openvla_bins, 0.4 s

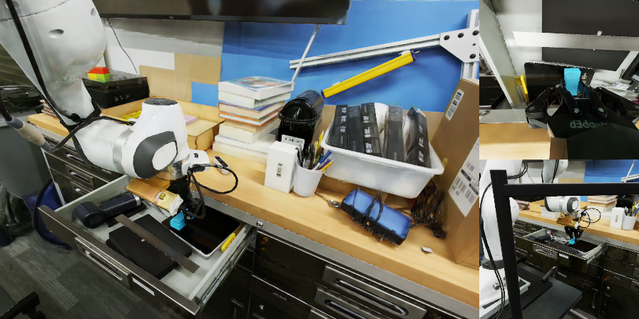R -163 166 679, 0 84 55, -86 -28 43, 32. Camera 732, 5 -88 -47

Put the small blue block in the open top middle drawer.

128 136 133 128 128 128 1
